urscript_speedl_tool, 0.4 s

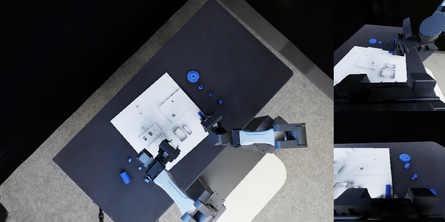R 191 1408 82, -53 51 67, 78 -2 63, 34. L 34 1335 -48, 55 51 66, 79 -5 -62, 36. Camera 1428, 0 100 8, 100 0 0

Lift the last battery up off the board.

speedl(in_tool([0.000, 0.000, 0.000, 0.00, 0.00, 0.00]), a=5) # right
rq_move(137) # right
speedl(in_tool([0.000, -0.002, 0.000, 0.00, 0.00, 0.00]), a=5) # left
rq_move(130) # left
